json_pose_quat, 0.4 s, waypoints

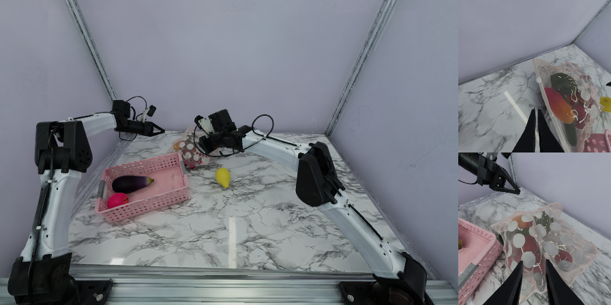R 499 106 125, 58 60 -54, 72 -69 1, 30. L 619 323 103, 47 -75 -47, -65 -65 39, 6. Camera -90 2 574, 76 -1 -65, 0 -100 2
{"right": {"position": [0.499, 0.106, 0.125], "rotation": [0.184, -0.807, -0.347, -0.441], "gripper": 0.030}, "left": {"position": [0.619, 0.323, 0.103], "rotation": [0.346, 0.824, -0.233, 0.383], "gripper": 0.006}}

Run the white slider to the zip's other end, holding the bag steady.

{"right": {"position": [0.496, 0.109, 0.122], "rotation": [0.183, -0.811, -0.344, -0.436]}, "left": {"position": [0.635, 0.292, 0.101], "rotation": [0.358, 0.808, -0.242, 0.400], "gripper": 0.000}}
